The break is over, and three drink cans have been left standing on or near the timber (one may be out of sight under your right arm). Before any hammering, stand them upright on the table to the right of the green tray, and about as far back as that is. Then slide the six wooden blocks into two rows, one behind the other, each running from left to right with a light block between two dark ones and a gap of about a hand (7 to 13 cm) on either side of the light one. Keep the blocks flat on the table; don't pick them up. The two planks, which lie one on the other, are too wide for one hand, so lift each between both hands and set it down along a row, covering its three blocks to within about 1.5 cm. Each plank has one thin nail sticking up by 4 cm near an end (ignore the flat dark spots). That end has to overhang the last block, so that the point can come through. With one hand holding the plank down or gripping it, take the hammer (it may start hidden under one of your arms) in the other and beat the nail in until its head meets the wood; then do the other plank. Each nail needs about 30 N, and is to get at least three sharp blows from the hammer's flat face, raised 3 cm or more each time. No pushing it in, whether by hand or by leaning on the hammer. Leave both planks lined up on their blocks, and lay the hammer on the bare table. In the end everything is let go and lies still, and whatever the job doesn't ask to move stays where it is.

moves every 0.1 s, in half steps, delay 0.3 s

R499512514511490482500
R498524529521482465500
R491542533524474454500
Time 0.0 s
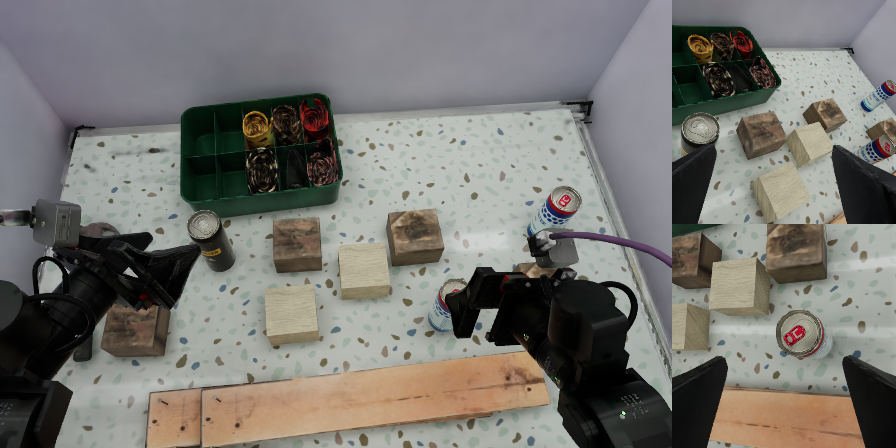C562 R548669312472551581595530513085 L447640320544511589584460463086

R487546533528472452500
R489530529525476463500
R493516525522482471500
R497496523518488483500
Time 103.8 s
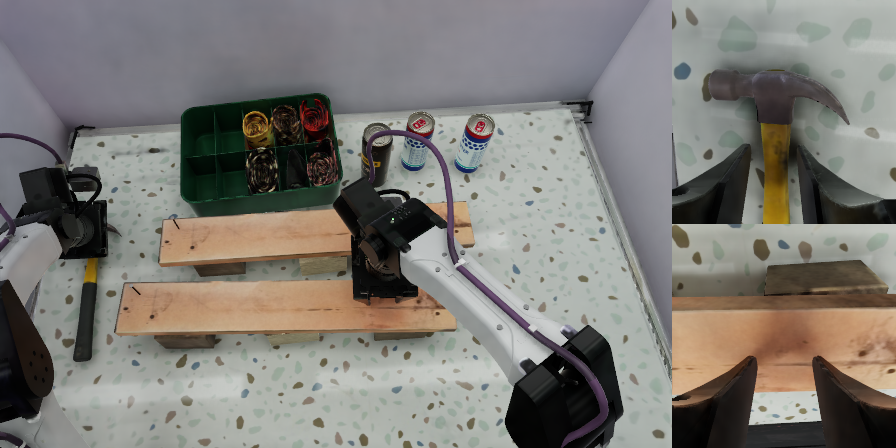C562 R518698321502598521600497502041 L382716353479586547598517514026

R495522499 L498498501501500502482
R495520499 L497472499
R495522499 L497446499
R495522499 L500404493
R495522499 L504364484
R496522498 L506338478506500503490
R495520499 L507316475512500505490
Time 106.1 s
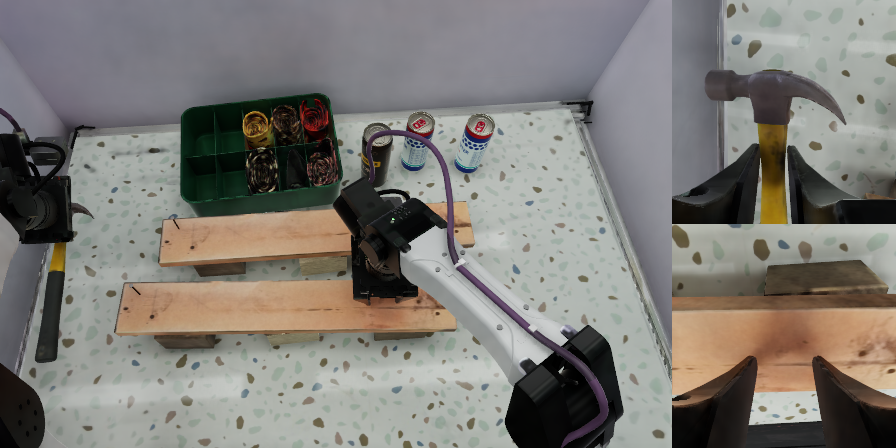C562 R518698321502598521600497502041 L384686346478585549597517514019

R496522498 L500516500
R495522499 L500518500
R496522498 L500516500
R495520499 L500516500
R495520499 L501512502
R495522499 L501510502
R495520499 L501508502
R495520499
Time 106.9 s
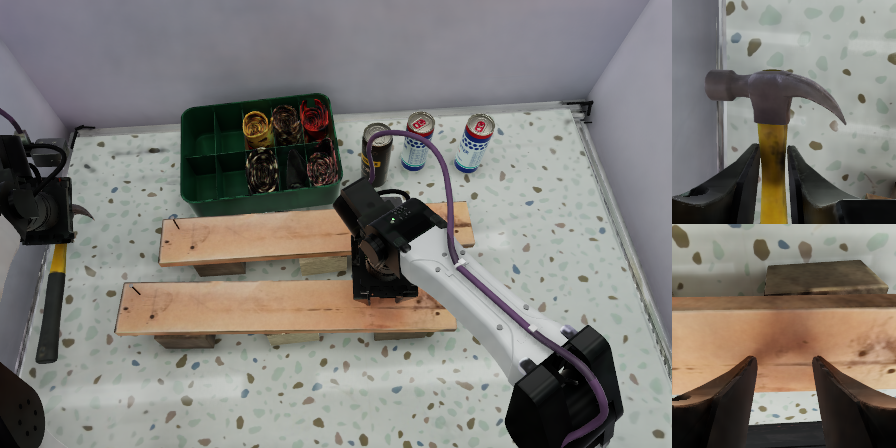C562 R518698321502598521600497502041 L384687345478585548597517514019

R495522499
R496522498
R495522499
R495520499 L542486485510498464490
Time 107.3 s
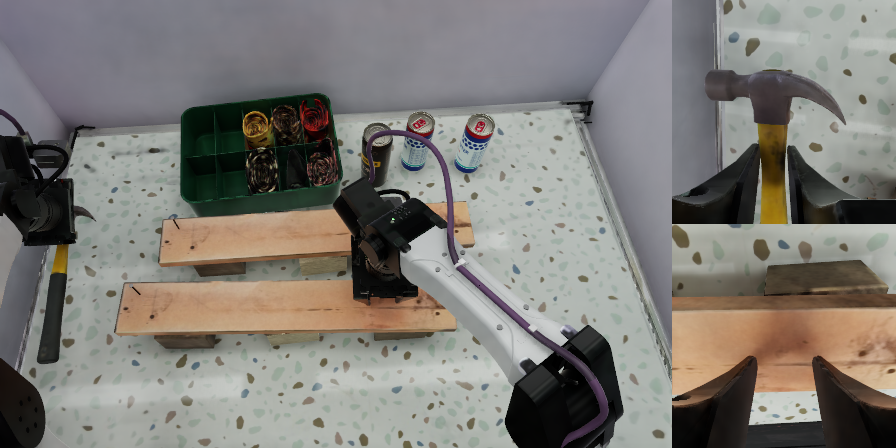C562 R518698321502598521600497502041 L384688346478585547598517514019

R496520498 L581474469517498430490
R496522498 L603452454530496404490
R495522499 L609416444541492391490
R495522499 L605386437546488388490
R495520499 L607372441551490385490
R495520499 L611374445552494382490
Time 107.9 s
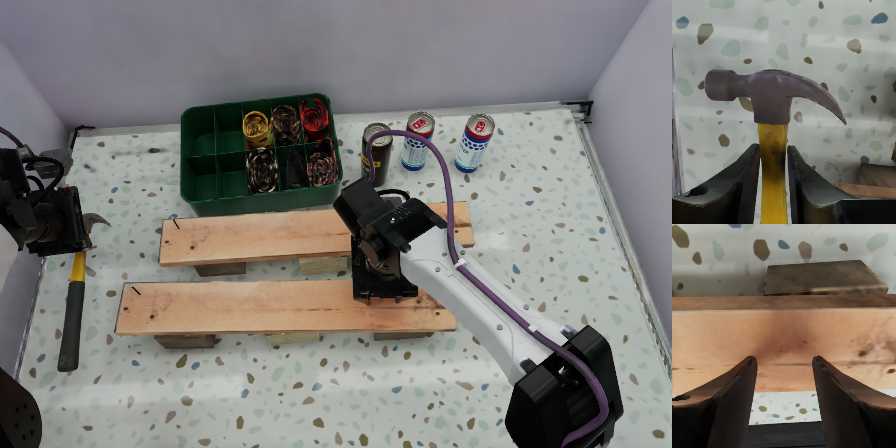C562 R518698321502598521600497502041 L391690341499586550598492515019

R496522498 L613378444552496378490
R496520498 L605374446553498379490
R496522498 L596364447555500383490
R495522499 L594388434552504398490
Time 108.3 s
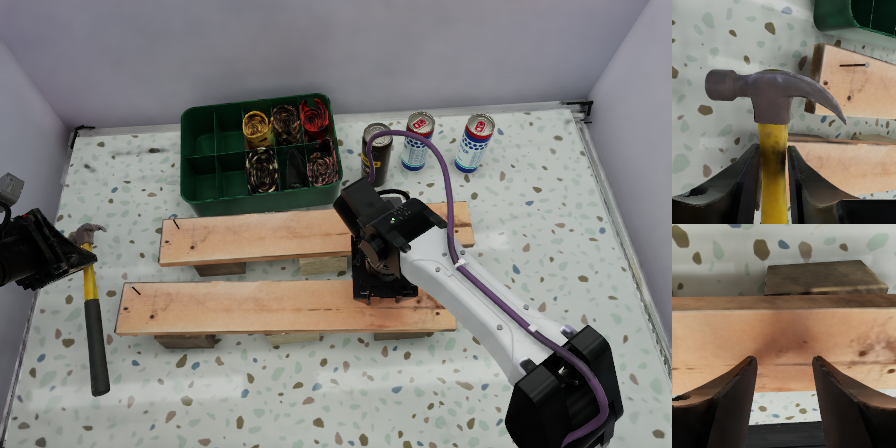C562 R518698321502598521600497502041 L401680331528568568582447520019

R495520499 L593414421548510412490
R495520499 L583466427531516429490
R495520499 L568504442515520443490
R496522498 L542496469509520463490
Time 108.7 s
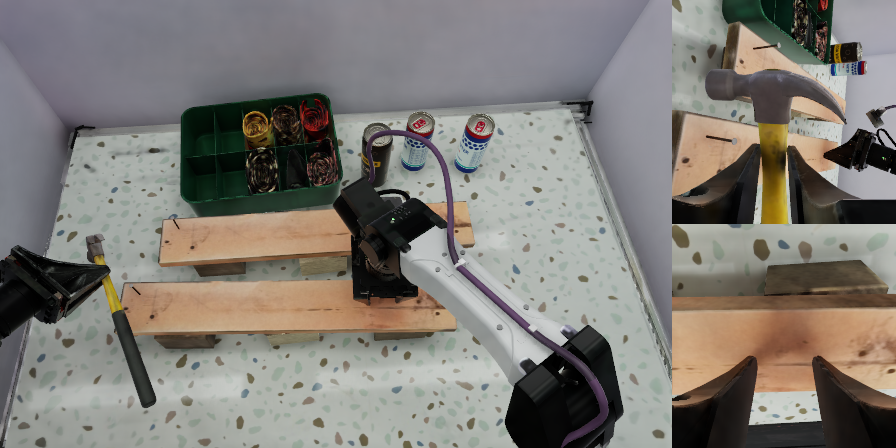C562 R518698321502598521600497502041 L413673322543535583546412513019

R496522498 L526484481507518475490
R495520499 L515468487510516485490
R496522498 L515468487509516488490
R496522498 L516476484505516488490
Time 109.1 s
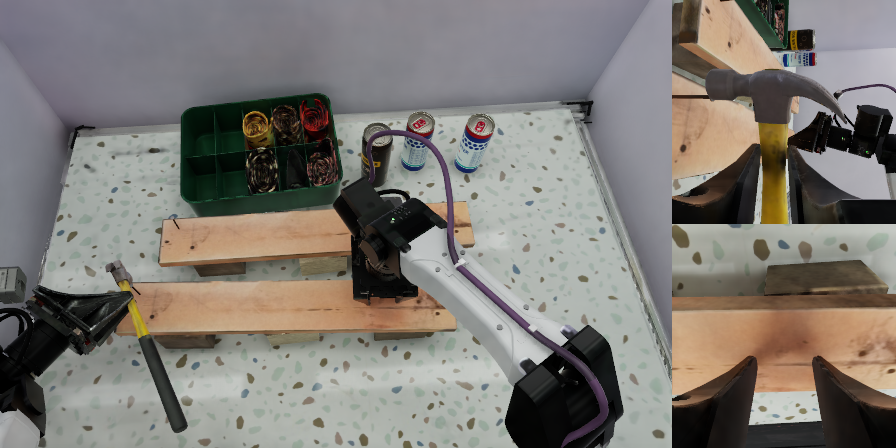C562 R518698321502598521600497502041 L421677315550519585524403508019

R495522499 L516482484502516487490
R496520498 L516486484500514488490
R496522498 L511490487499510491490
R495522499 L508492491501508495490
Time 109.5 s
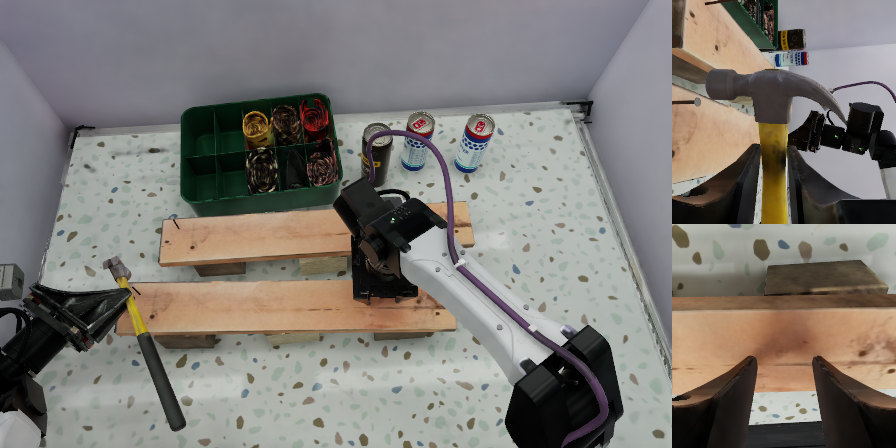C562 R518698321502598521600497502041 L421674315552515584523403503019

R495522499 L505494493501506497490
R496522498 L502498496
R496522498
R496522498
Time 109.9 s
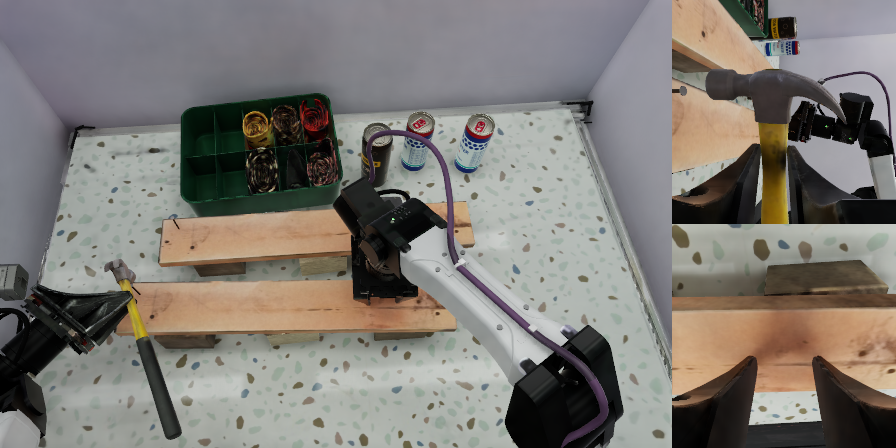C562 R518698321502598521600497502041 L423673314556513582519402502019

R495520499 L498502504
R496522498 L498502504
R495522499
R495520499
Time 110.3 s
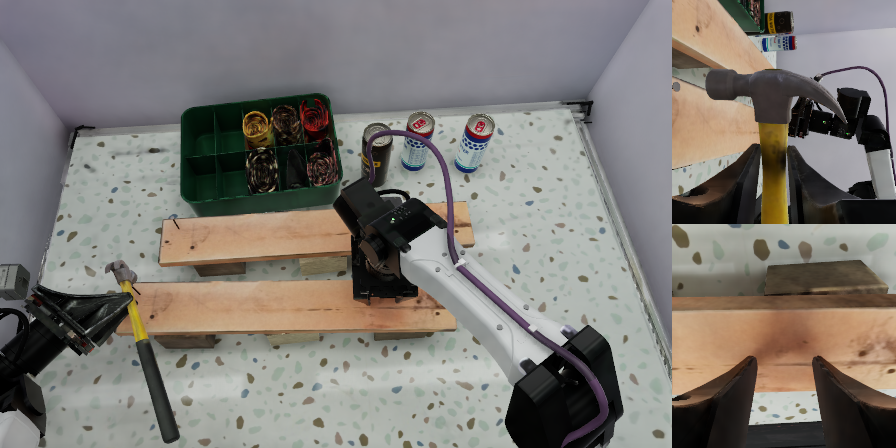C562 R518698321502598521600497502041 L423673313558512581518402502019

R496522498
R496522498 L498498504
R495522499 L498498504
R496522498
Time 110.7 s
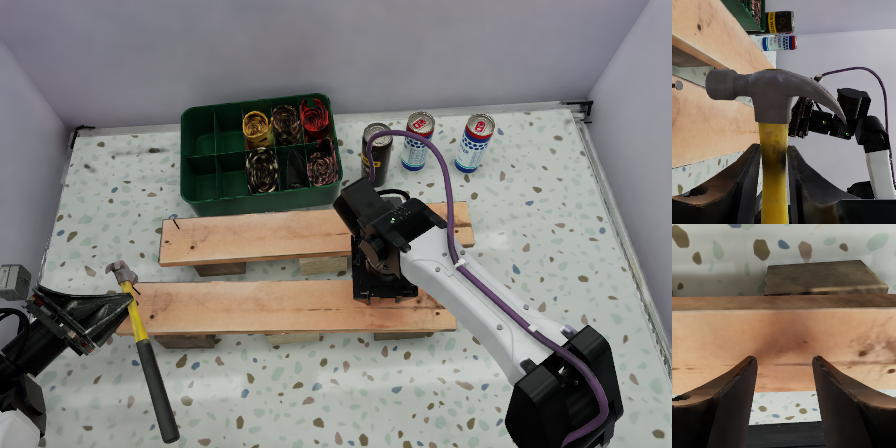C562 R518698321502598521600497502041 L423673313558512581517402503019

R495522499
R496522498
R496522498
R496522498 L508442491518502511490
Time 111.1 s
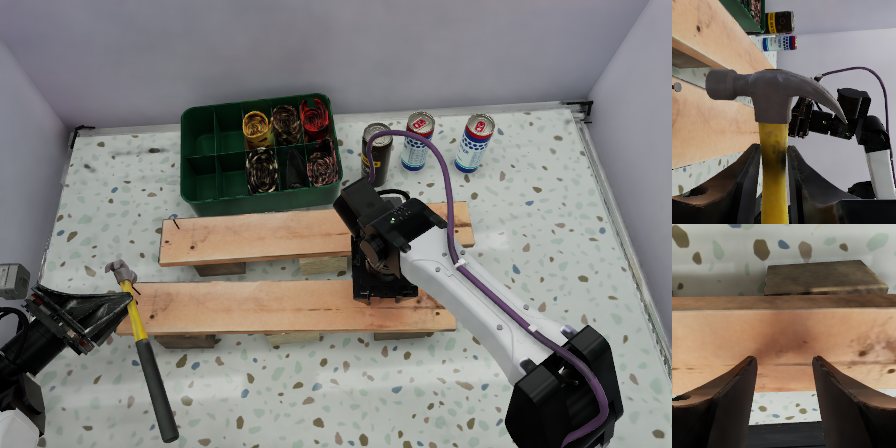C562 R518698321502598521600497502041 L423673313558512581518402502019

R495522499 L518382478535506521490
R495522499 L518386478534506519490
R496520498 L517414481524506514490
R495520499 L496570498477502476490
R496522498 L473702513436498445490
R496520498 L475696512438496445490
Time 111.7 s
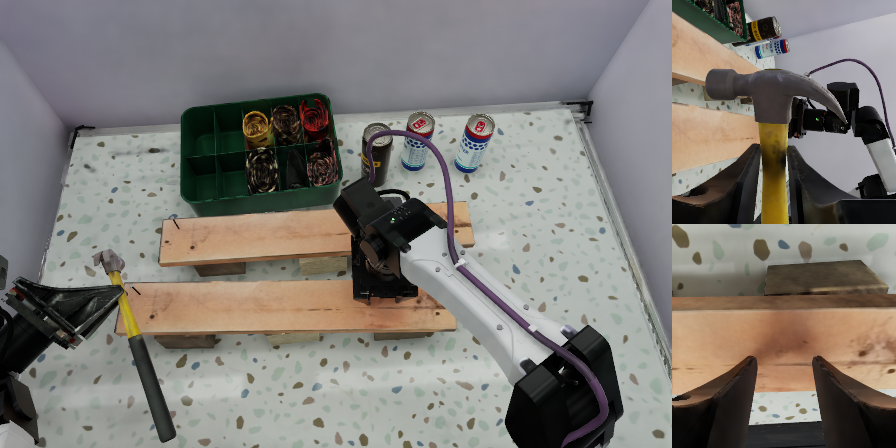C562 R518698321502598521600497502041 L424659312557506582529405487019

R495520499 L485636502455494462490
R496522498 L520442479522500515490
R496522498 L539330471556500544490
R496522498 L539340471552502542490
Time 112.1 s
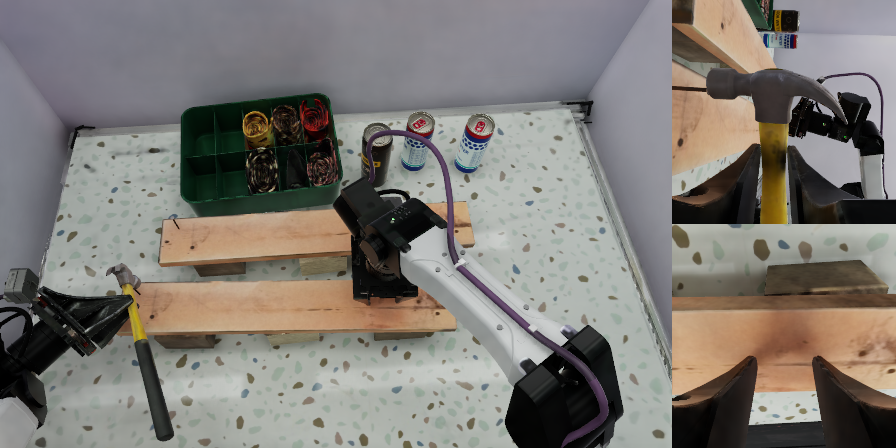C562 R518698321502598521600497502041 L421680314560513579509401509019

R495520499 L529392479533504525490
R496520498 L498576504473500477490
R495520499 L472726523425496437490
R496522498 L476716518429494442490
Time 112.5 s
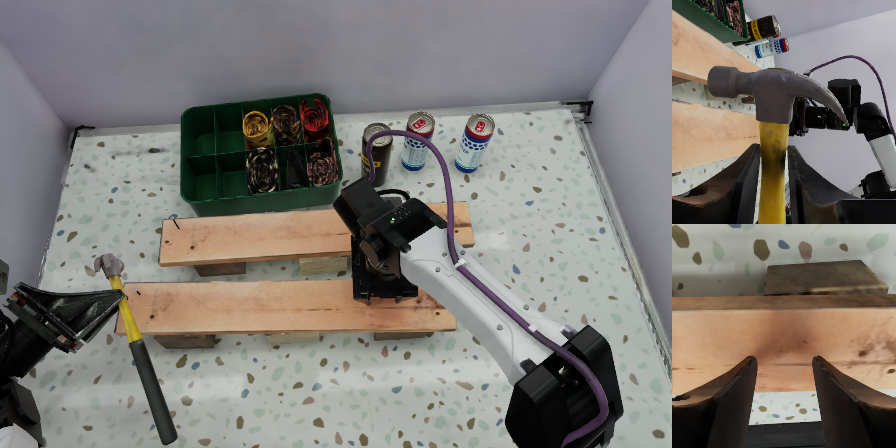C562 R518698321502598521600497502040 L424659310557504582531406483019

R496520498 L492638502456496463490
R496520498 L501490495503498501490
R496522498 L503436494516498512490
R496522498 L505440493512498509490
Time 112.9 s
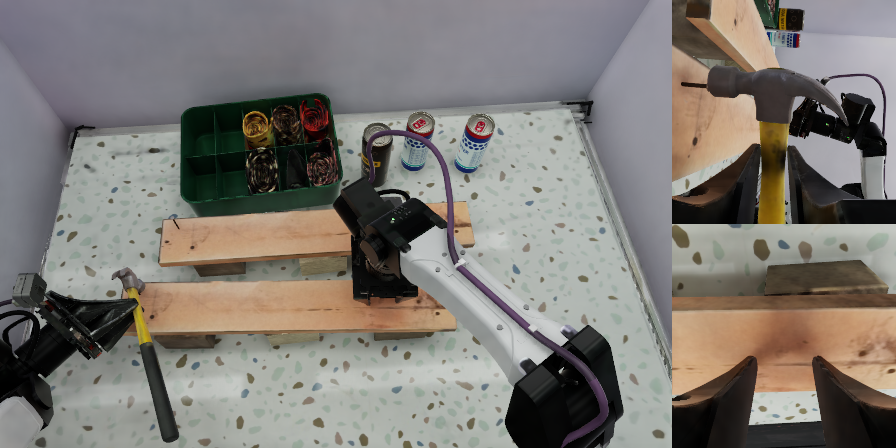C562 R518698321502598521600497502040 L422684314560514579507401512019

R496522498 L503458494507500505490
R496520498 L501486495
R496522498 L503504494493500492490
R496522498 L501504495493500492490
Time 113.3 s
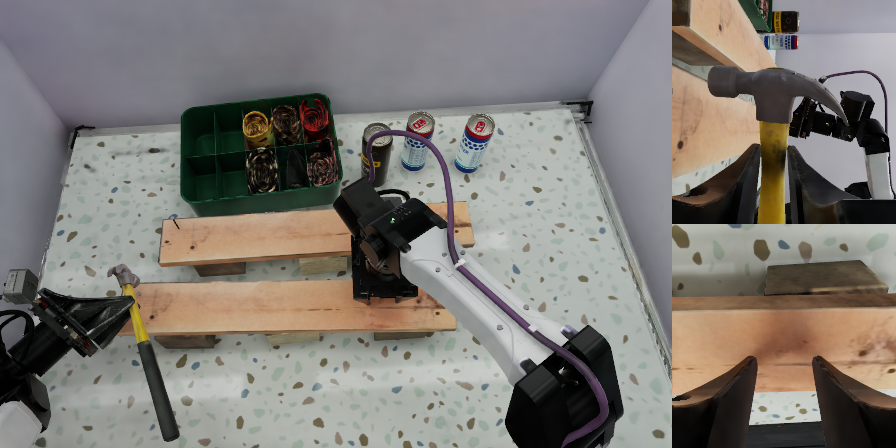C562 R518698321502598521600497502040 L421678314559512580514401504019

R496520498 L501504495497500495490
R496522498 L502504496497500495490
R496522498 L502502496
R496522498 L502502496
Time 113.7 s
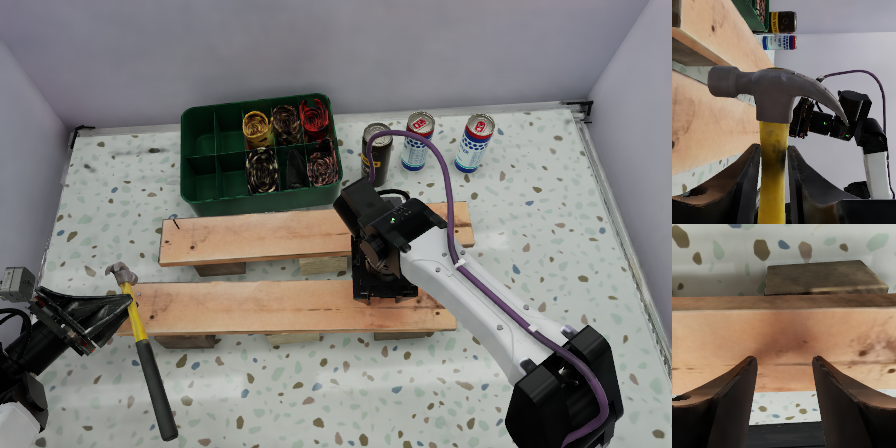C562 R518698321502598521600497502040 L422677314559512580513401505019

R496520498 L502502496
R495520499 L502504496
R496522498 L502504496
R496520498 L502504496
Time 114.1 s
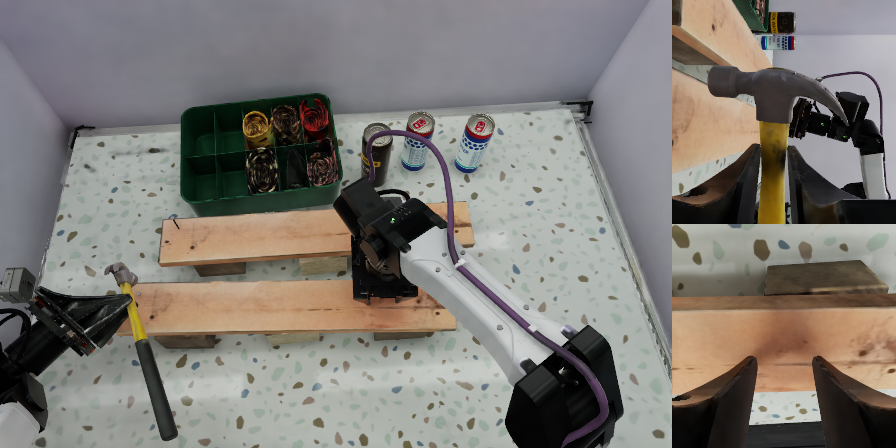C562 R518698321502598521600497502040 L421677314558512580512401506019

R496522498
R496520498
R496522498
R496522498
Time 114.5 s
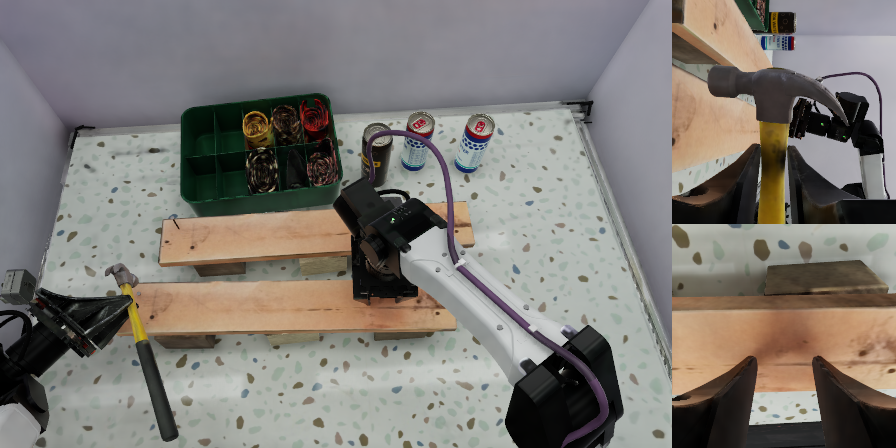C562 R518698321502598521600497502040 L421677314558512580511401506019

R496522498 L519468485515504514490
R496520498 L534436471531508530490
R496522498 L532436472530508529490
R496522498 L524454482523506524490
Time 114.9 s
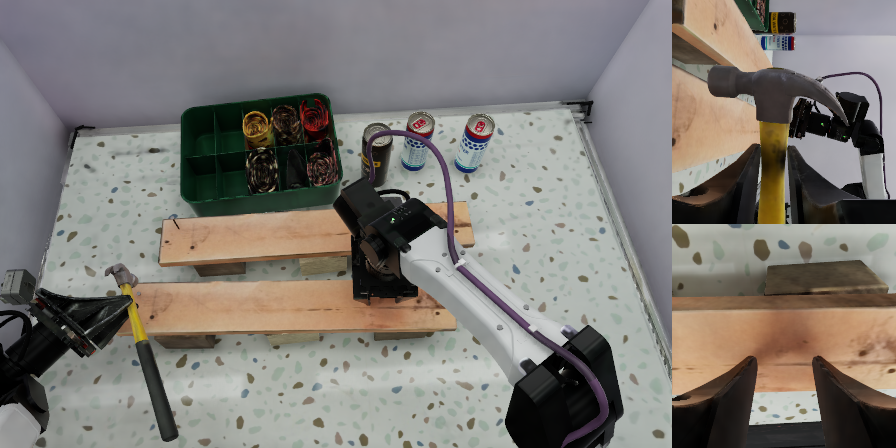C562 R518698321502598521600497502040 L421677313558512580511401506019

R496522498 L498576504481502488490
R496520498 L475680521445496458490
R496522498 L477670520448494463490
R496520498 L488612511466494478490
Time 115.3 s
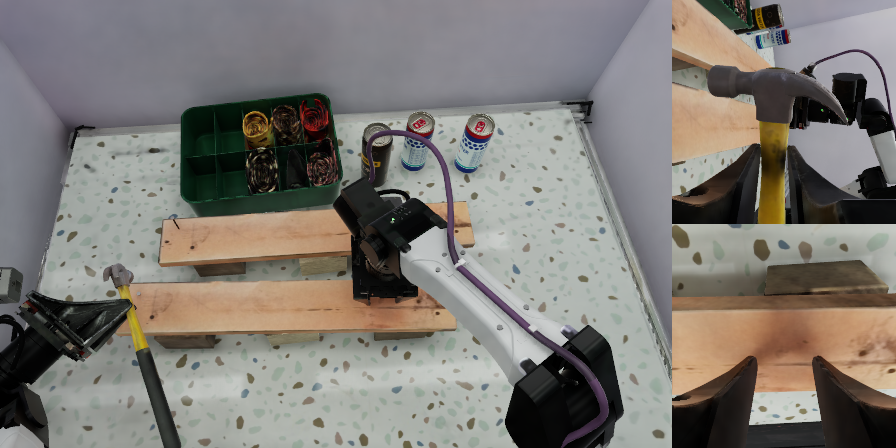C562 R518698321502598521600497502040 L425669309559507580523403491019

R496522498 L499472505514494520481
R495520499 L499418510524486534480
R495520499 L499420510522488531480
R495520499 L501444509516494521482
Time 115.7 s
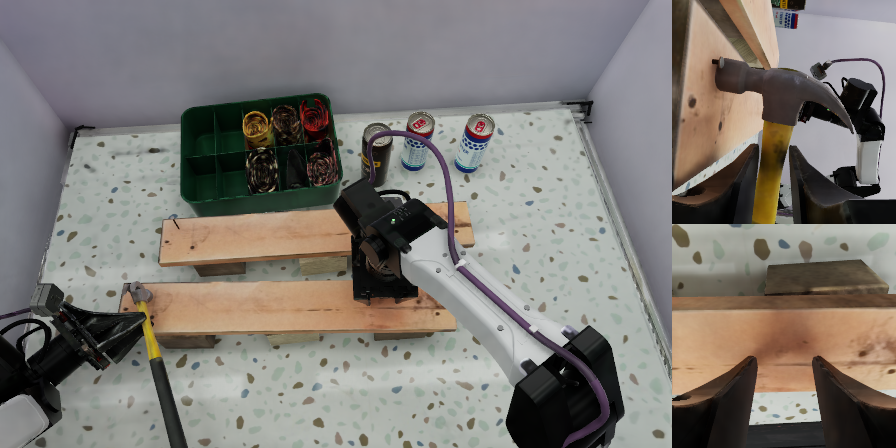C562 R518698321502598521600498502040 L424688310566510575502401511021

R495520499 L494486513501494506482
R495520499 L494508513492494498482
R495520499 L495504512494494501490
R495520499 L495500512495494503490
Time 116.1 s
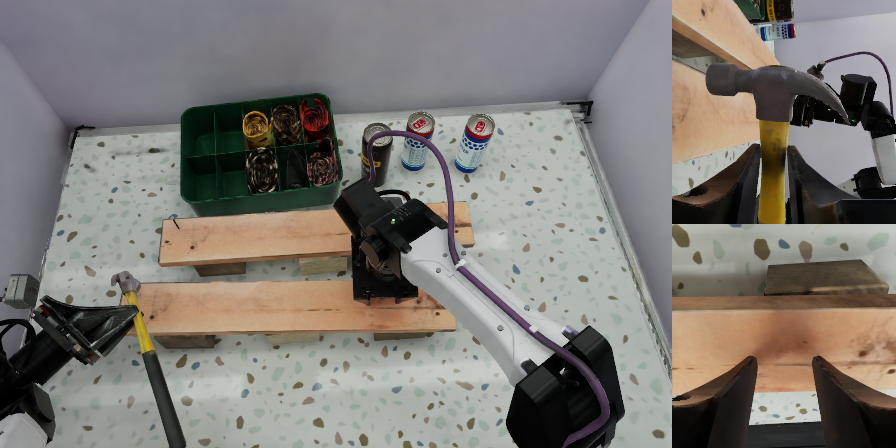C562 R518698321502598521600498502040 L424677310561509578517401498019

R495520499 L495500512497494502490
R495520499 L496496509
R495520499 L499494505
R495520499 L500492504505500504490
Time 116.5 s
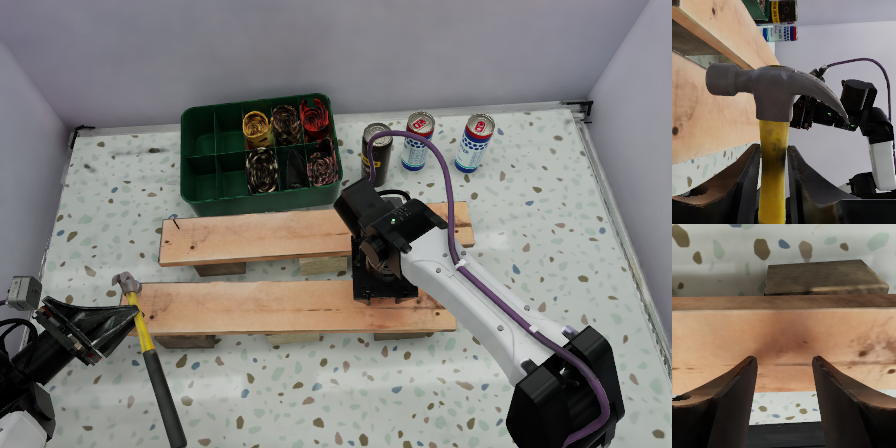C562 R518698321502598521600498502040 L424679311560511579514401503019

R495520499 L501492502
R495520499 L500492500
R495520499 L500494500
R495520499 L500494500
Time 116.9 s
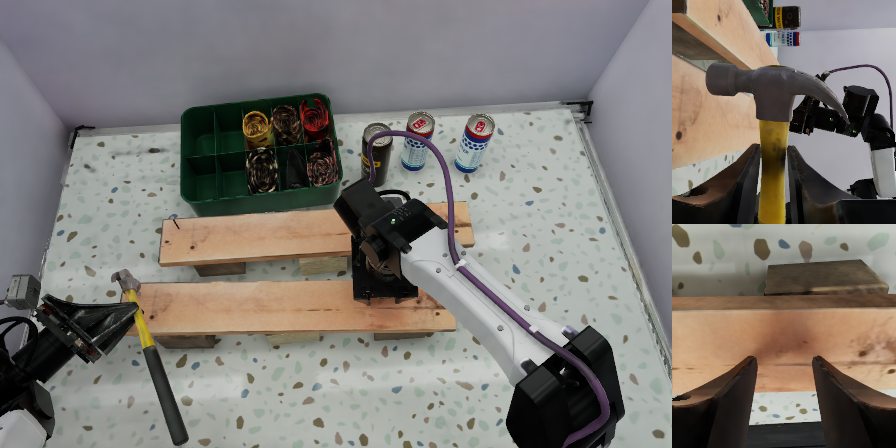C562 R518698321502598521600498502040 L423679312559512580515401504019

R495520499
R495520499
R495520499
R495520499
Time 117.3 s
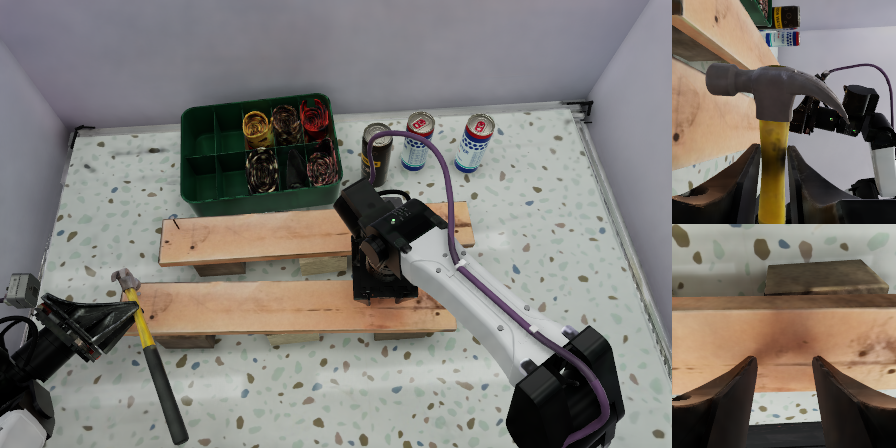C562 R518698321502598521600498502040 L423679312559512580516401503019

R495520499
R495520499
R495520499 L509456488511506507490
R495520499 L518410478525508516490
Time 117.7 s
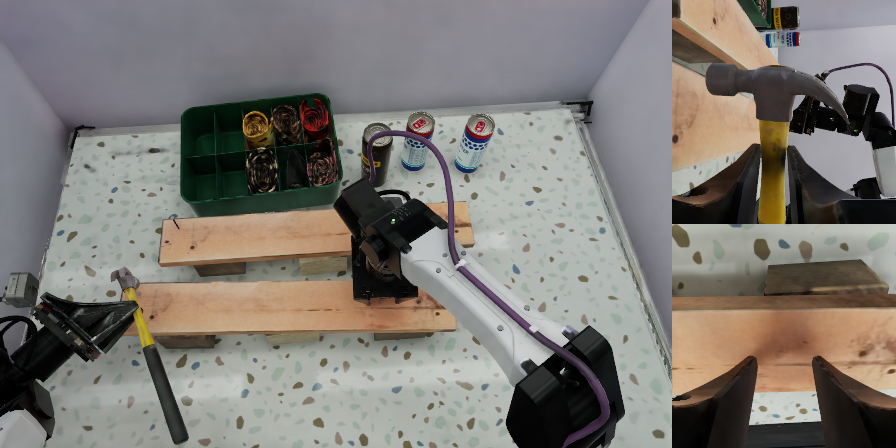C562 R518698321502598521600498502040 L423678312559511580517401502019

R495520499 L519414480523508517490
R495520499 L516444484515508510490
R495520499 L494590501468504472490
R495520499 L471718517428498440490
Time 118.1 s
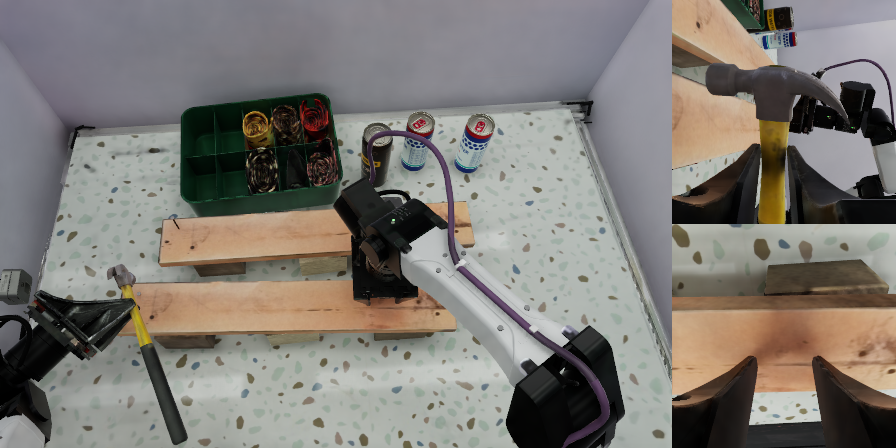C562 R518698321502598521600498502040 L424671311559508581523403493019

R495520499 L474710515432496442490
R495520499 L488648500452494461490
R495520499 L505484488507496508490
R496522500 L500500500500500500481
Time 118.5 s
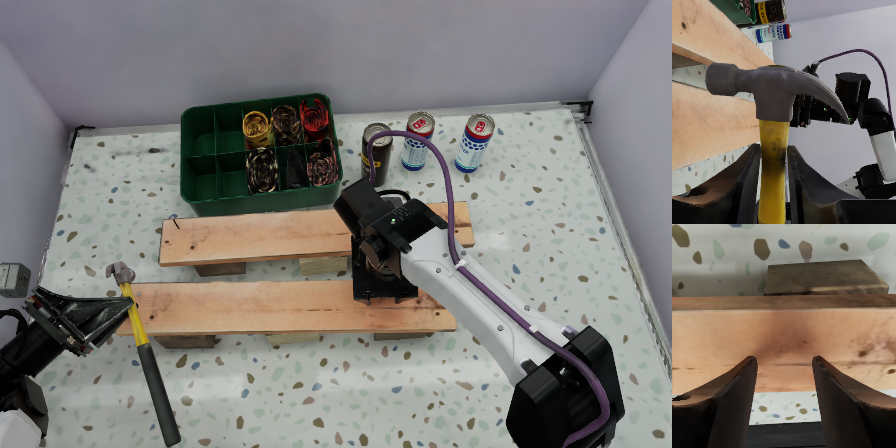C562 R518698321502598521600498502040 L423680312562510577513401502019

R496520500 L500500500500500500482
R496520500 L502522499491502492482
R496520500 L504516495491502492490
R496520500 L504506495495502496490
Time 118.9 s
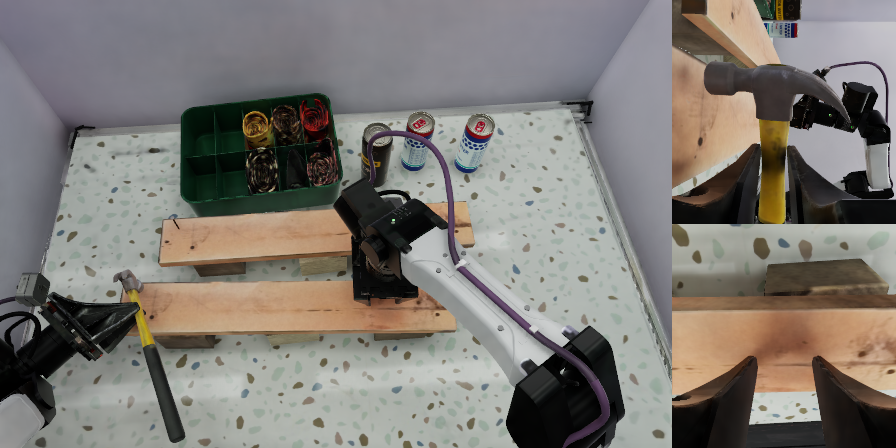C562 R518698320502598521600498502040 L422684313564510576509401505019

R496520500 L508490491500500500490
R496520500 L511472487504498502490
R496520500 L513462483506496506490
R496520500 L515462482503496505490
R496520500 L512488484495496499490
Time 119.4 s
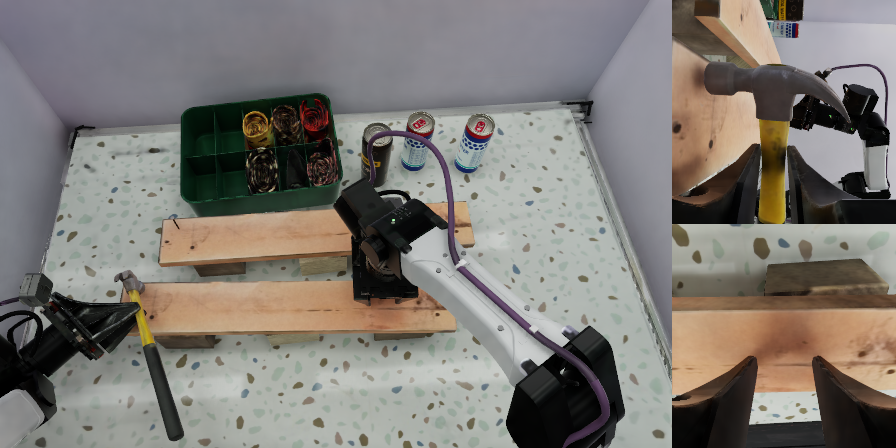C562 R518698320502598521600498502040 L422685314564510576508401506019

R496520500 L507510489486496492490
R496520500 L504524495484496488490
R496520500 L502524496485496490490
R496520500 L502522496488496491490
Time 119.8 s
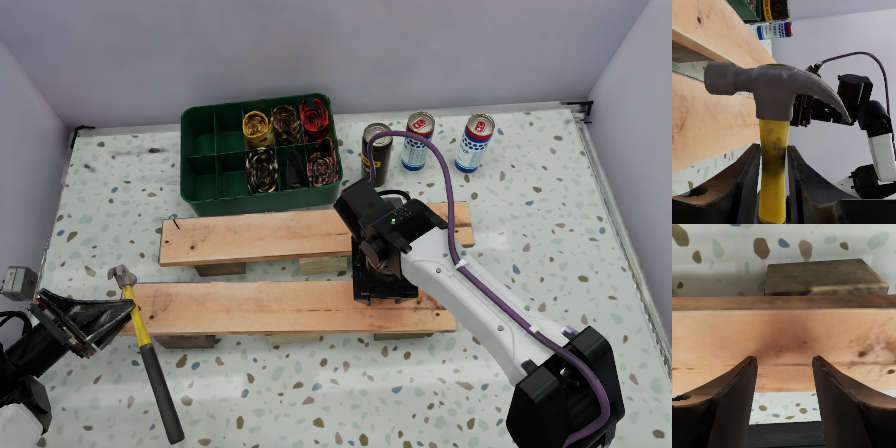C562 R518698320502598521600498502040 L423676312563507577516401496019

R496520500 L502522496488496491490
R496520500 L502522496488496491490
R496520500 L502518499490496494490
R496520500 L500510500494498497490
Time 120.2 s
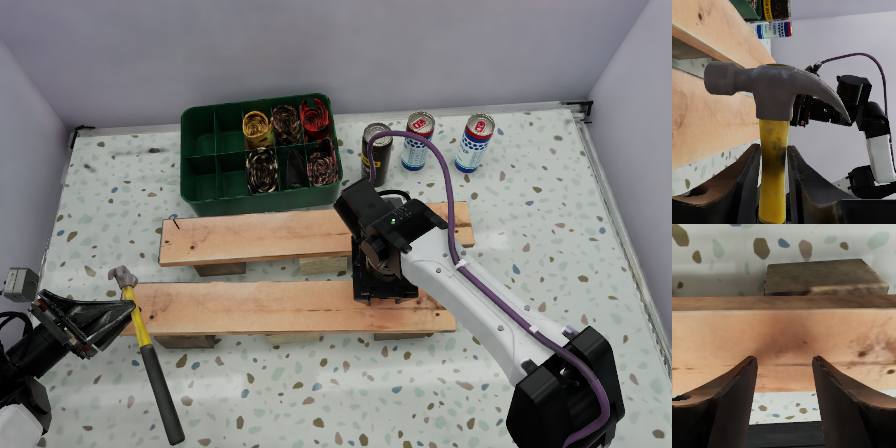C562 R518698320502598521600498502040 L423677312563508577515401498019

R496520500 L500504500
R496520500
R496520500
R496520500
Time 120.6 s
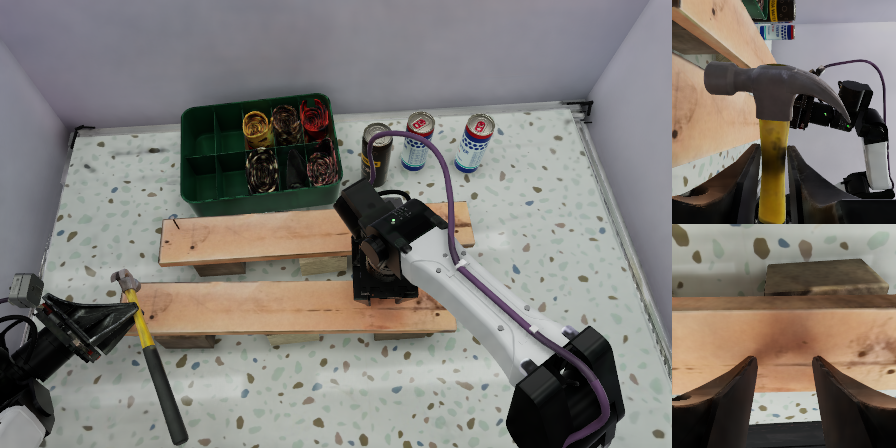C562 R518698320502598521600498502040 L423679311562510578511401504019

R496520500
R501500495 L516498516495518503490
R508478491 L532498535487536505490
R506454515504498500500 L540470569485554506490
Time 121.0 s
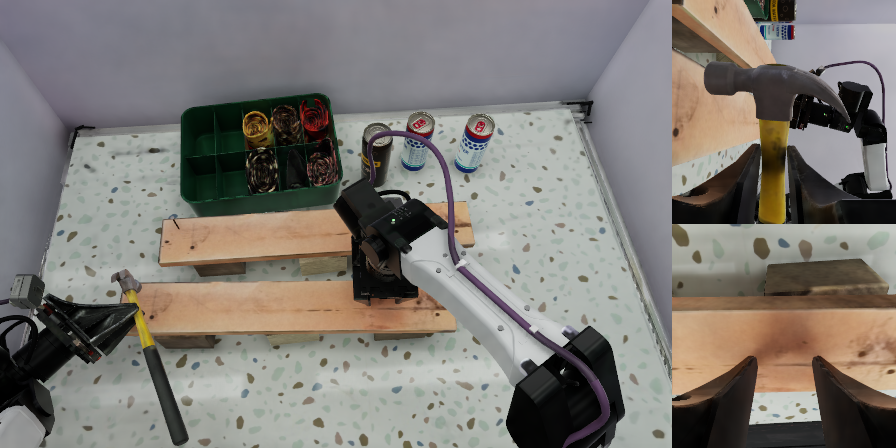C562 R518698320502598521600498502040 L423679311562510578511401505019

R506432538512494500500 L542448589487562510490
R511422591524492505500 L531440614496558514490
R517426633535490508500 L522440626505554516490
R538450654536490507500 L517476585503538510490
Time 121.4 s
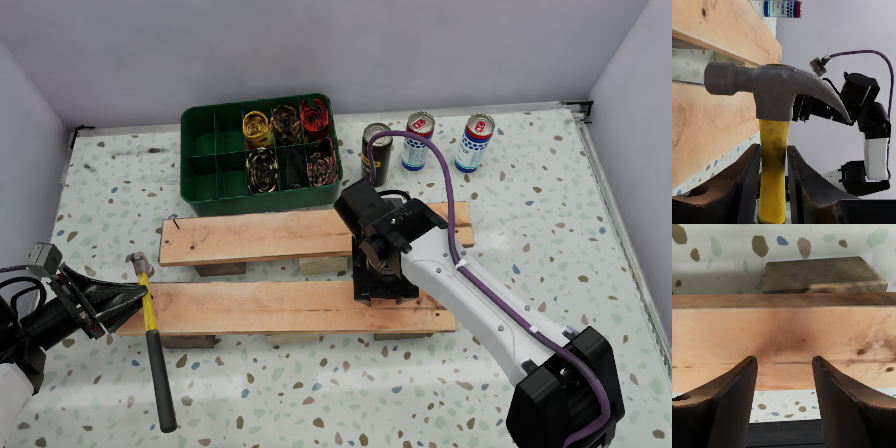C562 R518696320502598520600497503040 L427677320574516565515401507019

R546468660535490505500 L513510534498524501490
R539484651534490503500 L514520480492512493490
R527490646535492505500 L511502475493508492490
R513506610531494505500 L507486484500506493490
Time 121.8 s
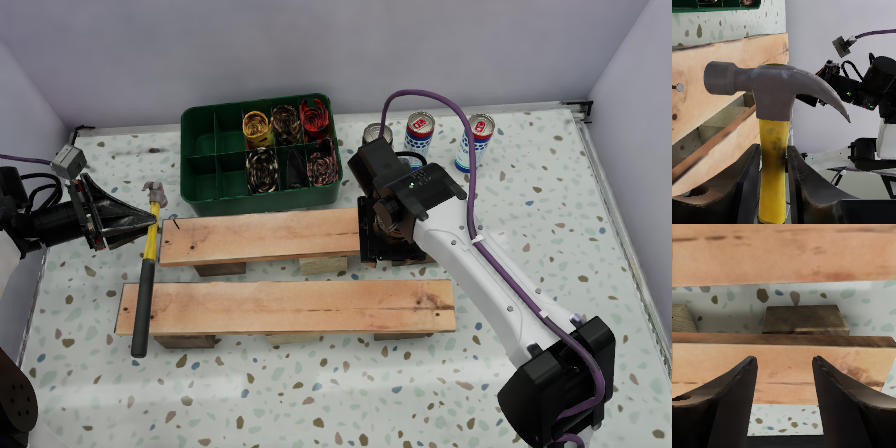C562 R521689336498595530600500505040 L429671343586523546527404498019

R505518580524496505500 L506478490503504494490
R499520547516498504500 L505476493503504494490
R496524525511498503500 L505476493503504494490
R497520515507498500500 L504476495503502494490
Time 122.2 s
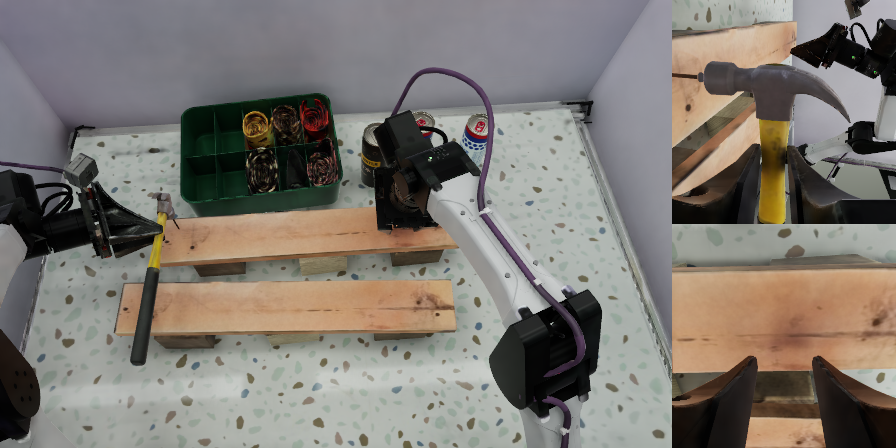C562 R527694353498593538600499506040 L430675341587525542527404502019

R500518512504498500500 L504478495503502494490
R500518512 L502480496503502494490
R500518512 L502480496503502494490
R500518512 L503480498503502494490
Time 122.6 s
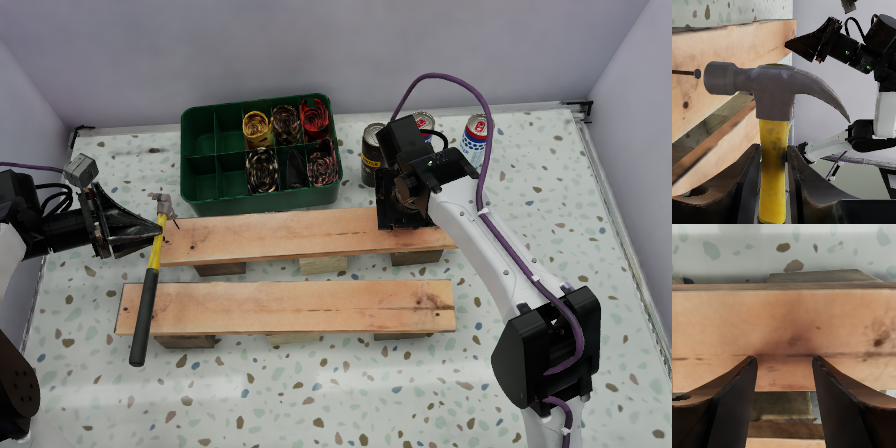C562 R527697354498592540600500507040 L430675341587525542527404502019

R500518512 L503484498504502495490
R500518512 L502490499
R500518512 L502492499
R500518512 L500494500
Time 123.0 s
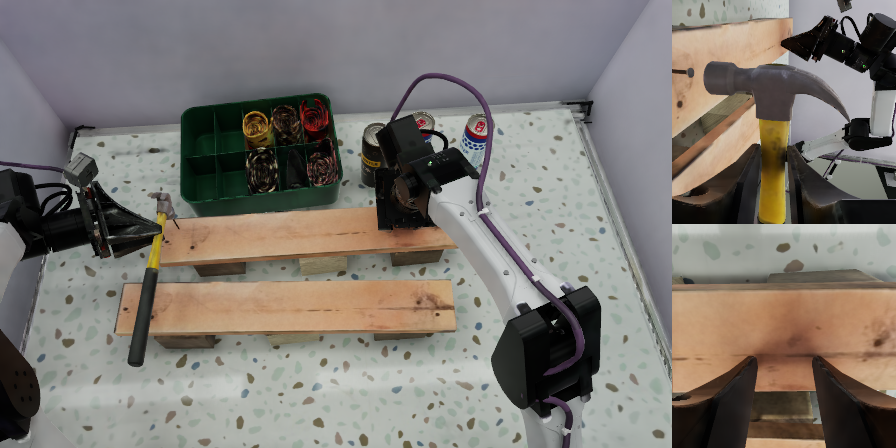C562 R527697354498592540600500507040 L430674341588524541525403501019

R500518512
R500518512
R500518512
R500518512
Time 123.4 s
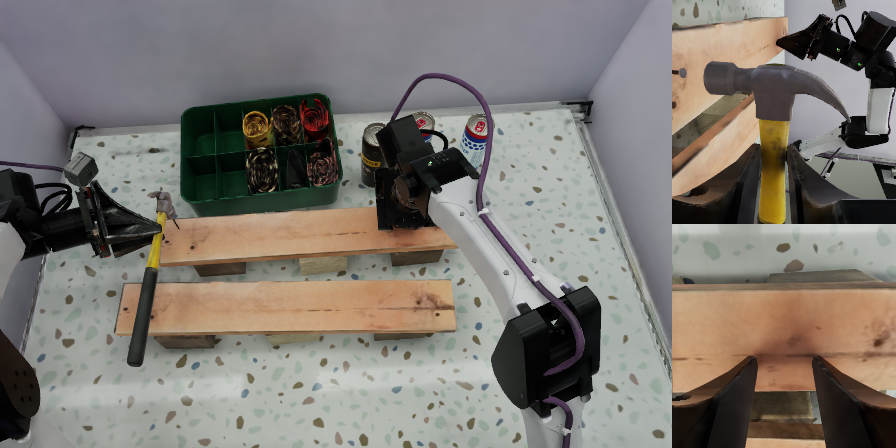C562 R527697354498592540600500507040 L430673341588522541524403501019

R500518512
R500518512
R500518512 L501440495513500506490
R500518512 L504380491526502513490
R500518512 L504382491526500513490
R500518512 L504412491519500510490
R500518512 L498570497484500496490
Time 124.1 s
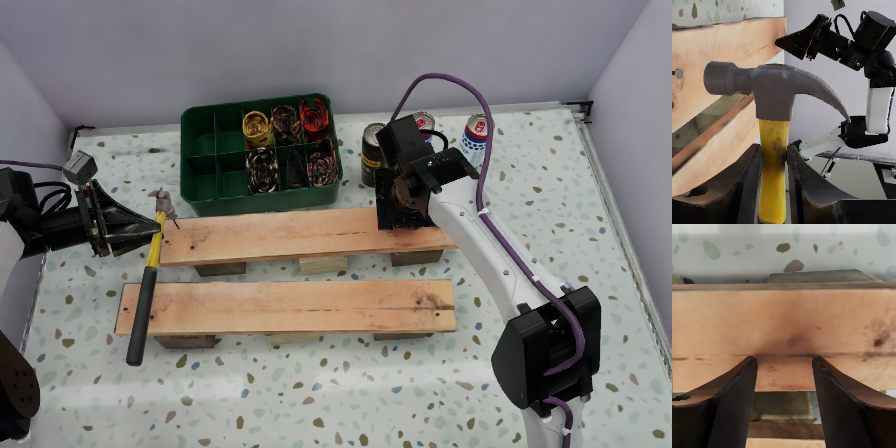C562 R527697354498592540600500507040 L430670341588522541524403499019

R500518512 L487712514451498482490
R500518512 L484722521449498483490
R500518512 L486676515458496492490
R500518512 L500494496506498510490
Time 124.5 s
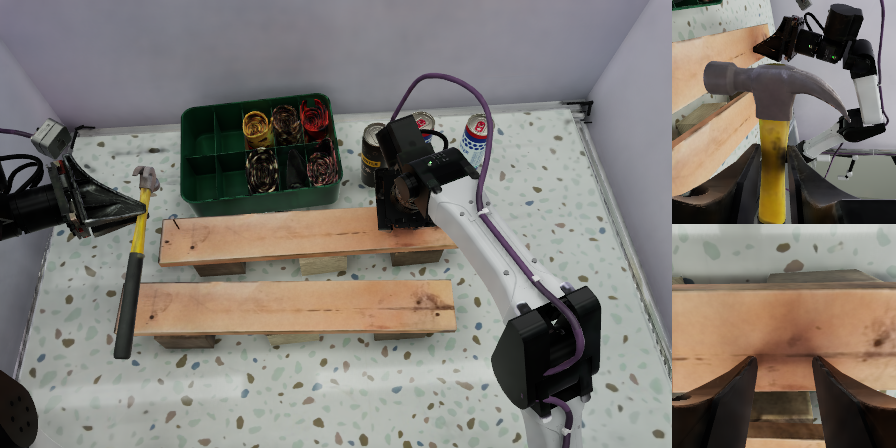C562 R527697354498592540600500507040 L431657340588519543527405486019

R500518512 L509356483539498528490
R500518512 L508360482537498527490
R500518512 L505394488528498521490
R500518512 L495568503486496504490
